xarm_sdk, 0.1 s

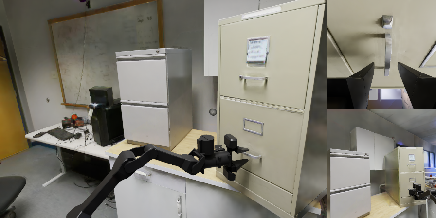R 539 -439 219, 69 -72 0, 0 0 100, 44. Camera -244 -559 626, 81 53 -25, 54 -84 -5
arm.set_servo_cartesian([538.6, -439.1, 219.0, 90.2, -0.2, 43.7])
arm.set_gripper_position(431)

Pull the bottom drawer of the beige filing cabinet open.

arm.set_servo_cartesian([541.8, -443.7, 219.3, 89.8, -0.1, 43.8])
arm.set_gripper_position(0)
